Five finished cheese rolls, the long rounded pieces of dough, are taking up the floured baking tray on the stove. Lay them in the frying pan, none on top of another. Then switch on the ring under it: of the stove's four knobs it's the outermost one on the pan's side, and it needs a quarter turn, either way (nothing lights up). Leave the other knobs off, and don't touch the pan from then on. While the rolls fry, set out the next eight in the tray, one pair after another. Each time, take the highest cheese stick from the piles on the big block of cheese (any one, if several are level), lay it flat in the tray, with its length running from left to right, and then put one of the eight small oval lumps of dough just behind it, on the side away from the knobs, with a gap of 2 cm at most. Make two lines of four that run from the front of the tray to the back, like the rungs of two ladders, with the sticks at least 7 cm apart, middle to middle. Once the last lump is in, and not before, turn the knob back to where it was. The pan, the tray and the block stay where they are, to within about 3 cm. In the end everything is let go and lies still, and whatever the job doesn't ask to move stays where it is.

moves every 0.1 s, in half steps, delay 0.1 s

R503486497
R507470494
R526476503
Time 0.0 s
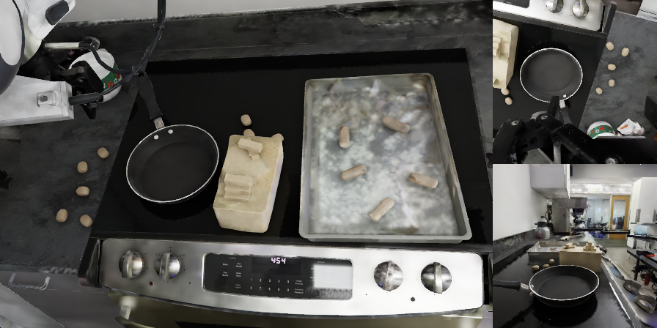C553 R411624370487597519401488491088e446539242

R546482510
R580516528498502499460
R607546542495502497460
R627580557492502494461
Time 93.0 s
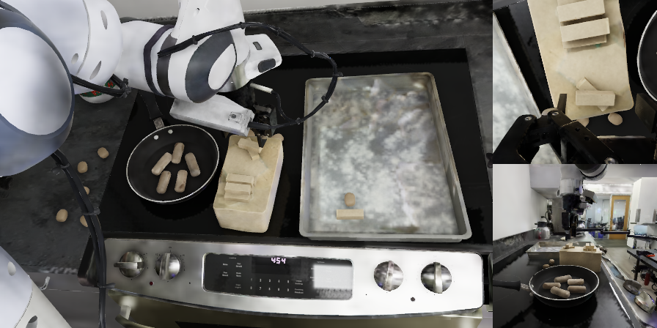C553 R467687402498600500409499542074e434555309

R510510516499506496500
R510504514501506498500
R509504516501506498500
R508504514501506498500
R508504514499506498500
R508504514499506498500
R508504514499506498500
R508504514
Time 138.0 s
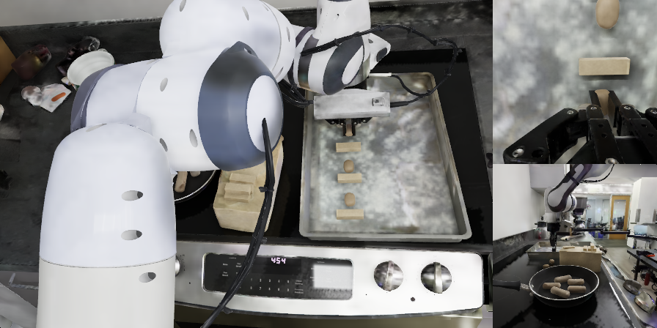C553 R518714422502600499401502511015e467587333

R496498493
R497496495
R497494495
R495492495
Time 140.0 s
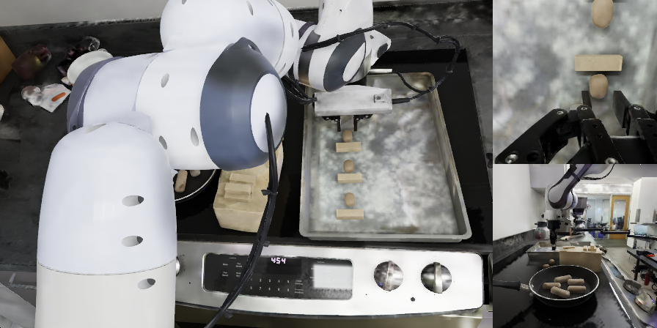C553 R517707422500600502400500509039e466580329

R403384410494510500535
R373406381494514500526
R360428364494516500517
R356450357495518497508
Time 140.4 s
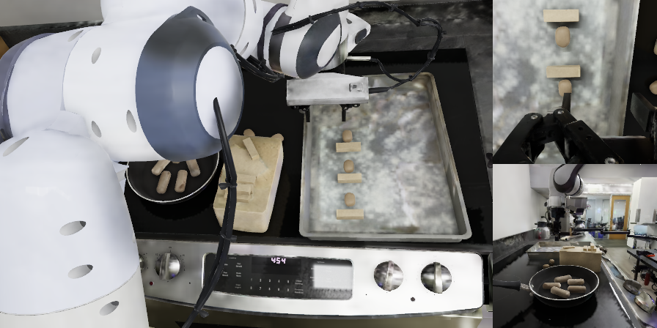C553 R503693414499600501401499511070e459567322

R357462354497518497500
R363468359497518497500
R369470366499518496500
R390470385499516496500
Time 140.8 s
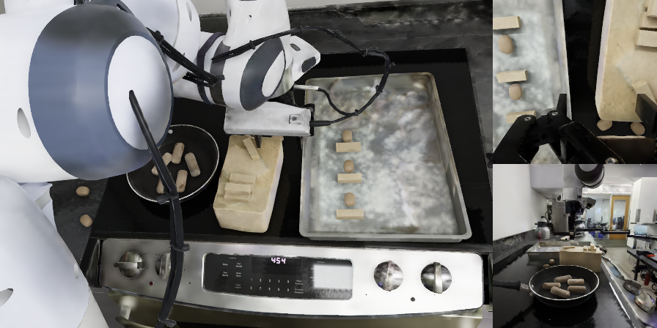C553 R477689393498600499402499519074e450551306

R410472404501512496500
R441478433501510498500
R463486456503510497500
R484498477503508495500
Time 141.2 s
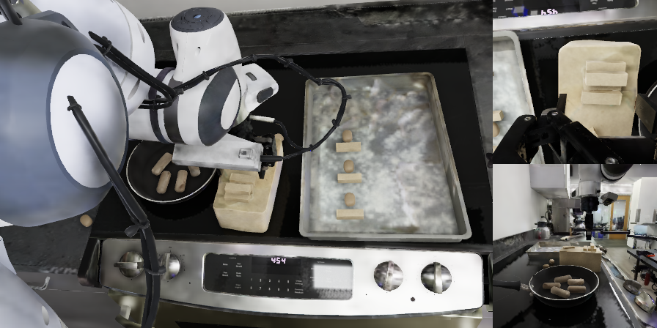C553 R463687381498600499402498522074e448545295

R496508493501508496500
R504514501500506494500
R508514508501506496500
R506508509501506496500
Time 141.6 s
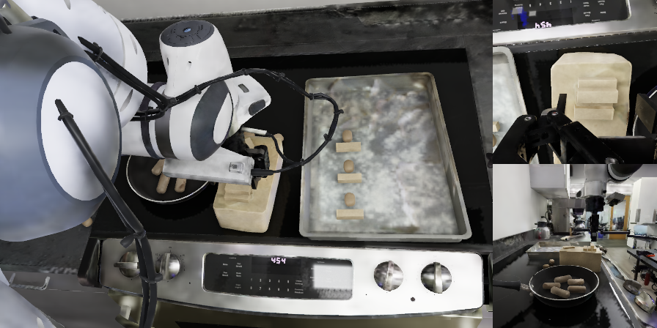C553 R462688378498600500403498522074e448544293

R506502507501506496500
R505500509501506496500
R505498511501506496500
R505496511501506496500
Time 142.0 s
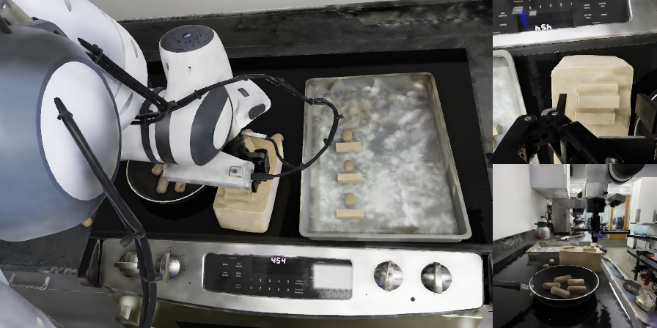C553 R462689377498600500403498523074e448544293

R508496512501506496500
R508496512501506496500
R508496512
R507496511
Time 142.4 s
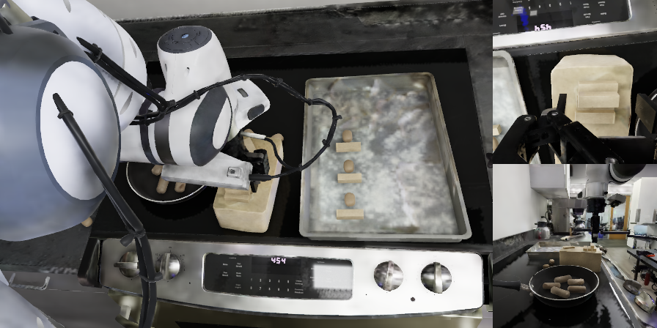C553 R462689377499600500403499525074e448544293

R505496509
R504498507
R503500505
hold
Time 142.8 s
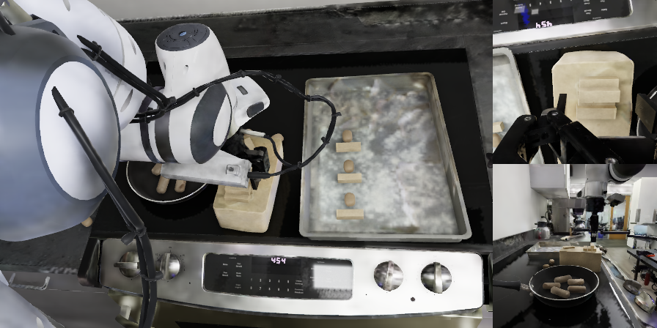C553 R462688378500600501403500525074e448544293

hold
hold
R499504498
R499504498
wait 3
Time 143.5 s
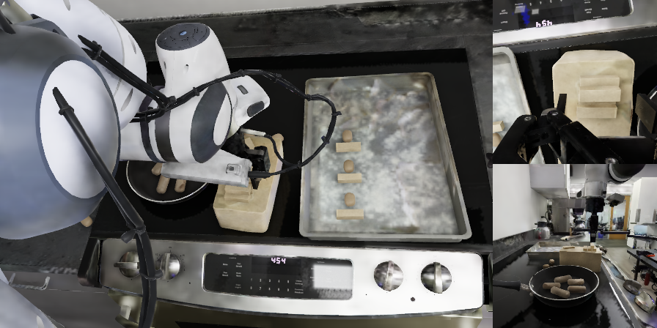C553 R462688378500600500403500525074e448544293

hold
hold
hold
hold
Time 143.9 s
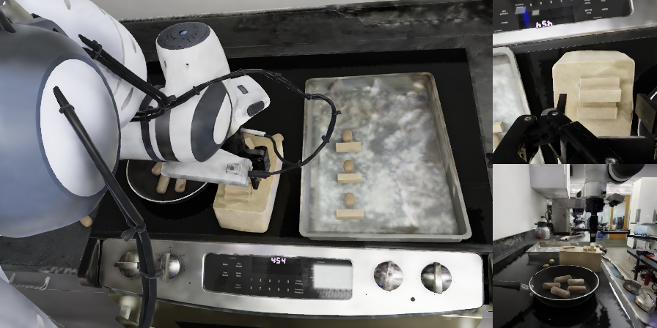C553 R462688378500600500403500525074e447544294

R500514500500498500500
R500528500
R501532502
R499532504
R498524509
R495514512
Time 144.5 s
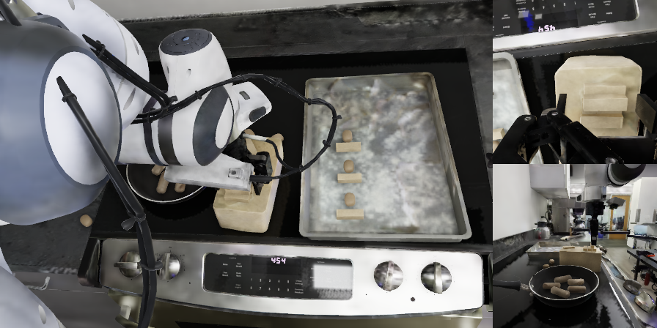C553 R463692377501600498403502525074e447545296

R493508512505496503500
R493504512505498503500
R492504510505498505500
R494504508505498505500
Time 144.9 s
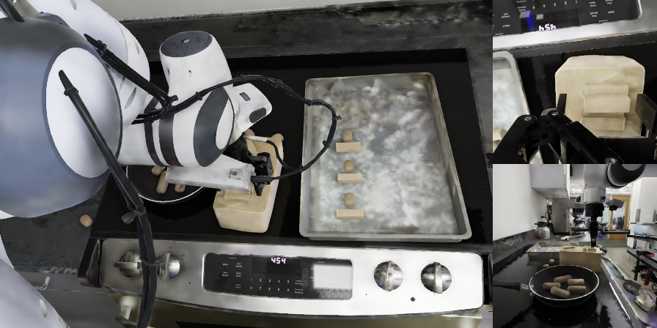C553 R463693378501600498403502525074e446546297

R496504507505498503460
R499504504502498501460
R502502499502500501460
R504500499500500500460
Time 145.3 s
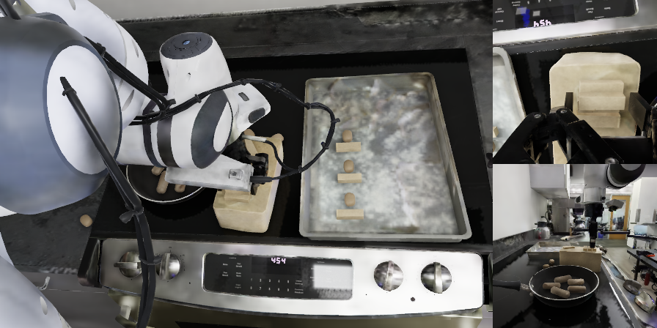C553 R462693379500600499403500524052e446546298

R503498497500500500460
R501498498500500500460
R501482498500500500460
R501468498500500500460
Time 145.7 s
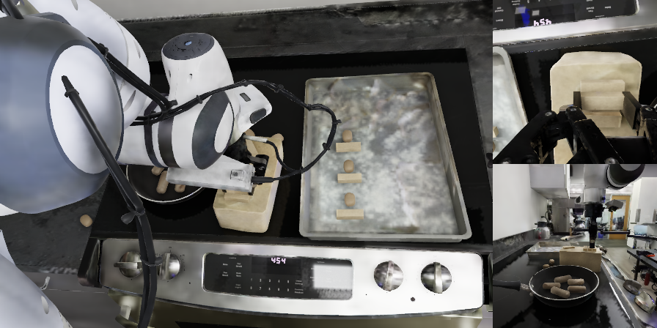C553 R462693379500600500403500524047e447546298

R518454514
R537444531500498500490
R572454559498496499490
R599470583496492499490
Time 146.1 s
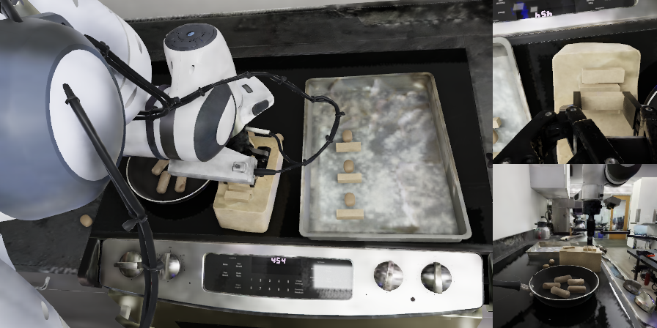C553 R466688384499600502403499524047e448546298

R618494601494492500490
R626518615494490500490
R624536624493490498490
R620546629493488498490
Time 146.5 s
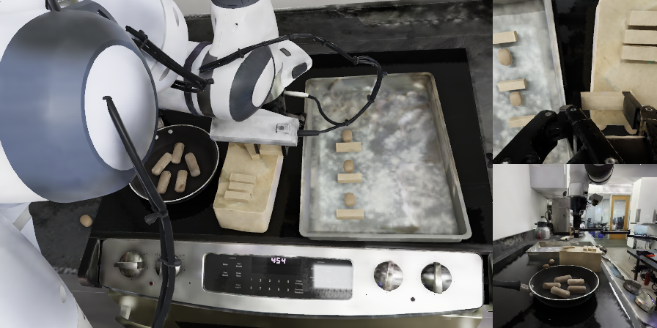C553 R485686398500600503402499520047e452552306

R613552633492488500490
R611554636492488502490
R608558632494488502490
R605562629494490502490
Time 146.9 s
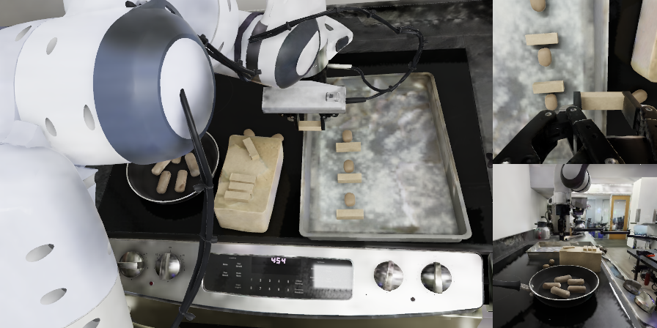C553 R503693414500600502401500514047e459566321

R586564611496492501490
R570564597496492501490
R548562578496494501490
R534558563496494501490
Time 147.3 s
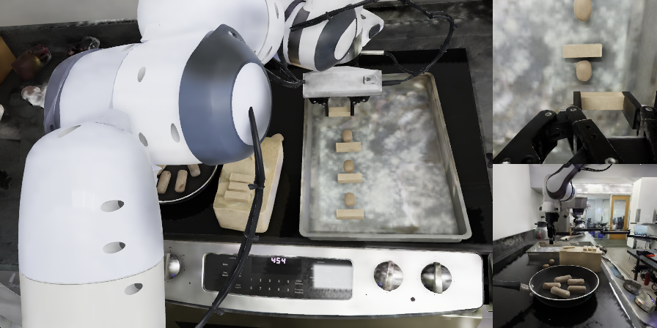C553 R516703427500600501401500511047e466582331

R520554551496494501490
R511552542
R503542534
R500532529
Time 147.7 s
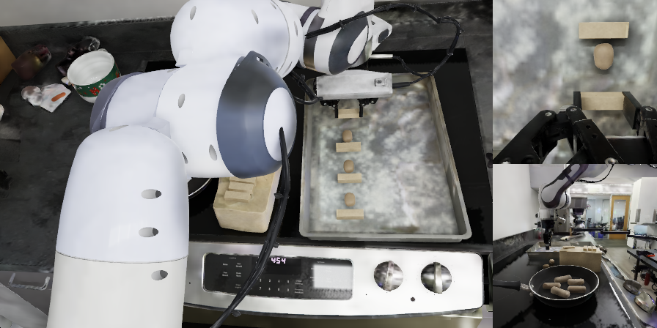C553 R519712432500600501400500510047e470594335

R496520522
R494512516
R491504506
R489498499
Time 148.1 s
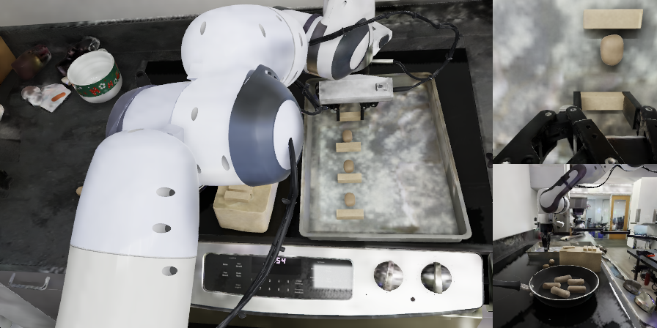C553 R520715433500600501400500509047e471599336

R489494499
R489492499
R489492499
R489492499
R489492499
R489492499
R489492499
R492492500
R494492502
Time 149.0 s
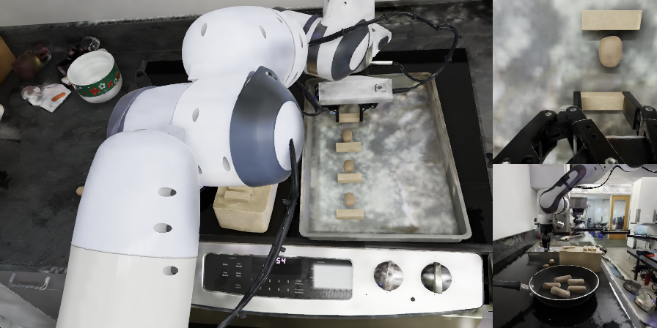C553 R519716433499600500400499509047e471599336

R496492501
R498494501
R501496498
R503498497
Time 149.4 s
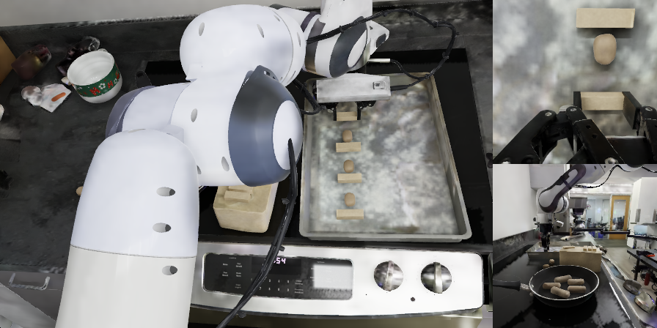C553 R518715434499600500400499508047e471599336

R505498497
R503500497
hold
hold
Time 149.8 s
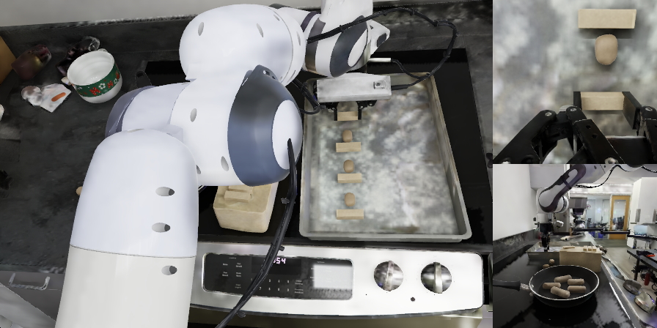C553 R519715433499600500400499509047e470599336

hold
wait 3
R501500498499502498514
R501500498500502500513
R499484498500502500513
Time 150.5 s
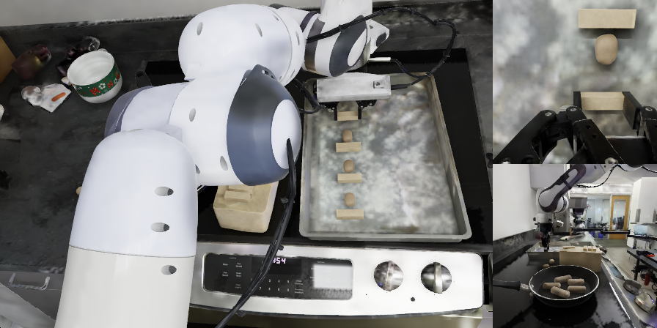C553 R519715433500600499400500508049e470599336

R499468498500502500508
R482432495500502500494
R466402490500502500494
R421392478
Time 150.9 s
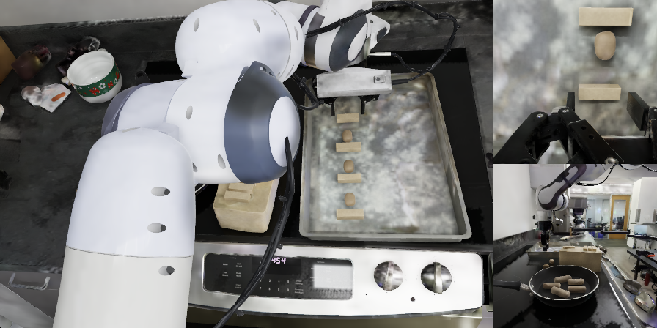C553 R518708434500600500400500509054e468594335

R385392465
R350416451498504499500
R333438441498504499500
R328462439497506497500
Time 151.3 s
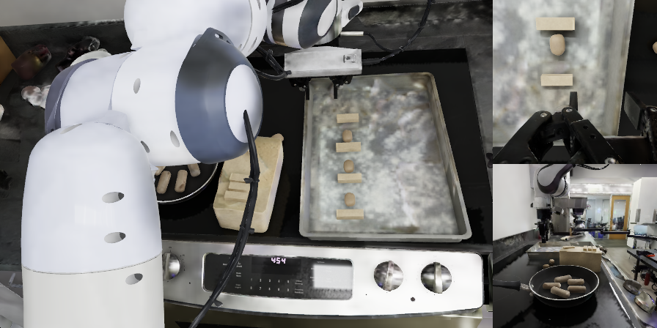C553 R502695433499600500400499509054e461582332

R331478440501506496500
R335490443501506496500
R340496444503504495500
R341500449503504497500
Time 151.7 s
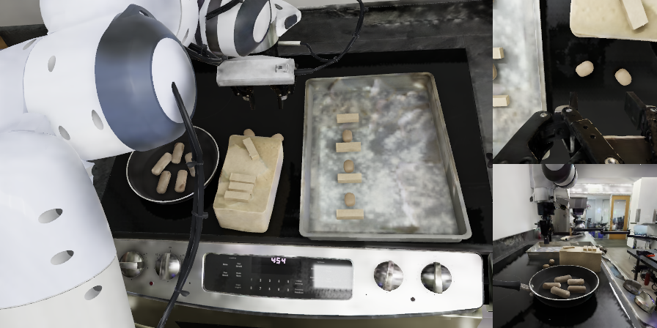C553 R471692425498600497401499512054e447569325

R342502453505506497500
R341504456505506497500
R340506460505506497500
R339508463505504497500
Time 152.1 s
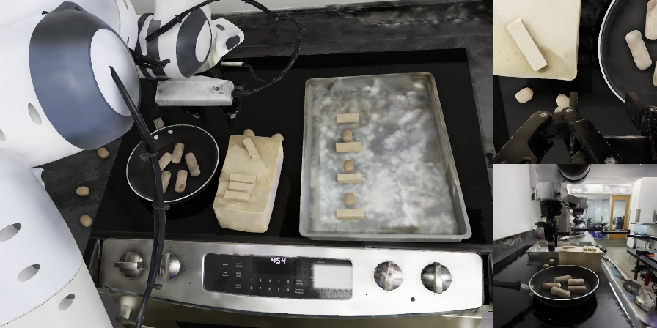C553 R445693418499600497401499515054e437565320

R339510465507504496500
R338510467508504498500
R338512469506506498500e457494480
R339510471506506498500
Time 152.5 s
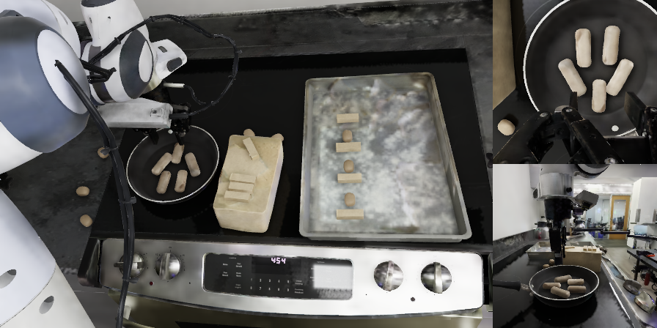C553 R418696412499600497401500517054e428563316

R339510473506504498500
R338514475508504498500
R337520478508504498500
R351528486506504498500
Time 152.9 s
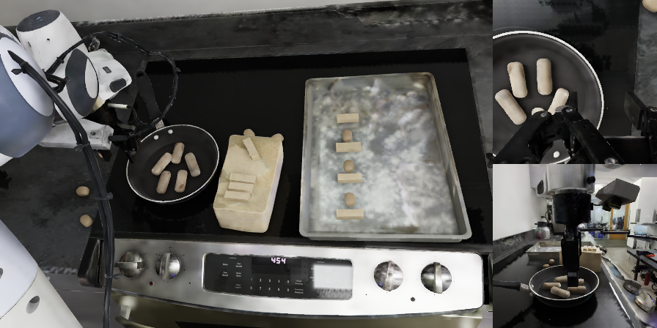C553 R396697406500600497402500518054e422563314

R366538495506504498500
R395544510506502498500
R418548518506502498500
R439552527506502500500
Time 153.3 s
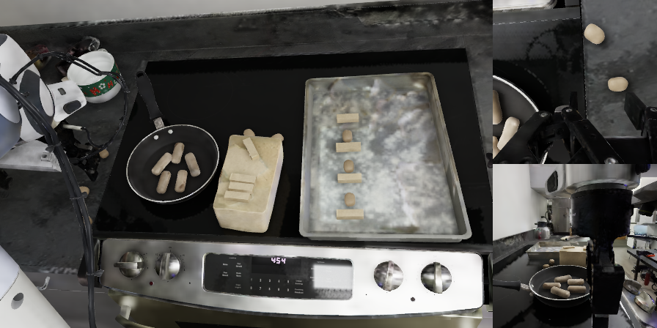C553 R375701399500600497402501520054e414567313

R451556532506502500500
R464558535506502500500
R472558534506500500500
R478550533506500500500
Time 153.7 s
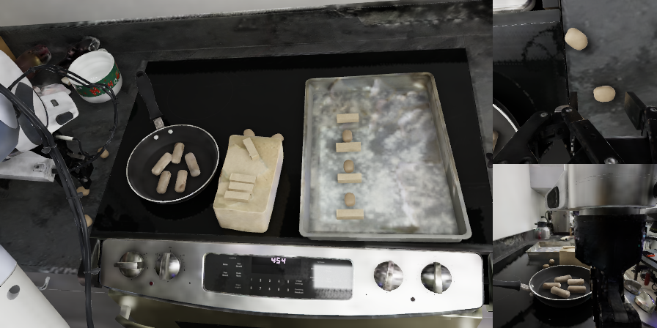C553 R371706400501600497402501520054e411571314

R481540530507500502500
R483524523507500502500
R483510515505500503500
R483506515
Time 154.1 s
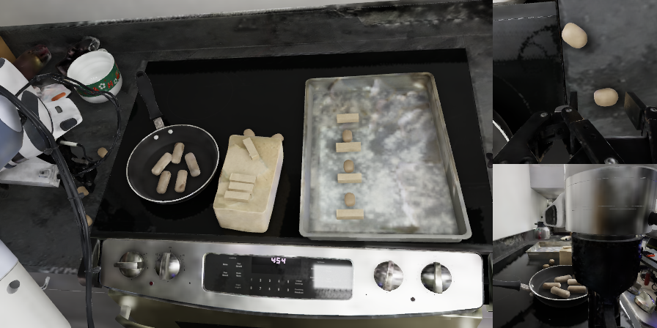C553 R371711401501600497402502520054e409574316

R483504515
R485504514
R485504514
R485504514
R487504514
R491506513
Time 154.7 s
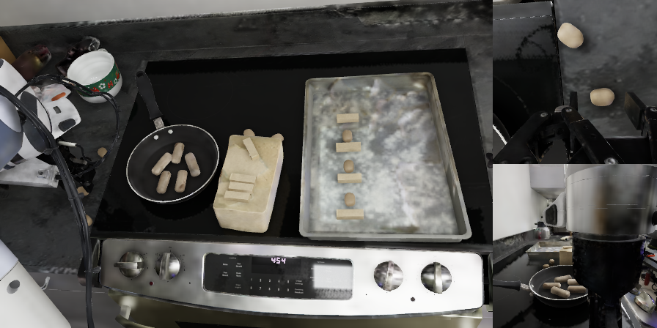C553 R370711401500600498402501520054e409574316

R497506511
R502506508
R503506505
R502502501
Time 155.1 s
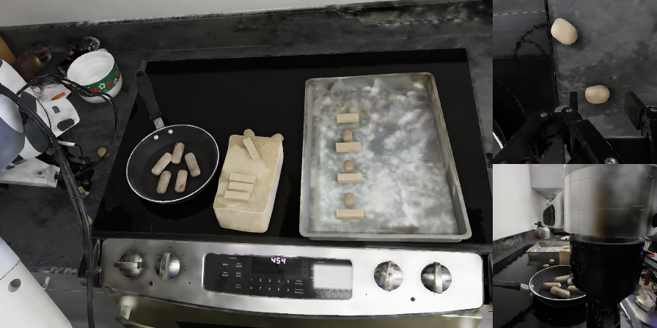C553 R369712403500600499402500520054e409575317

hold
hold
hold
hold
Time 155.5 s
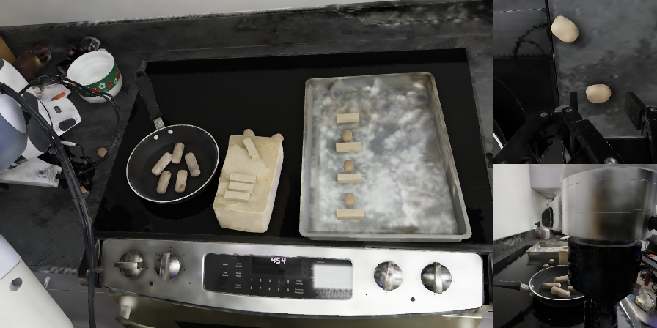C553 R369712403500600499402500520054e409576317

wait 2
R500514500
R500530500
R498536501
R499538502
R497528505
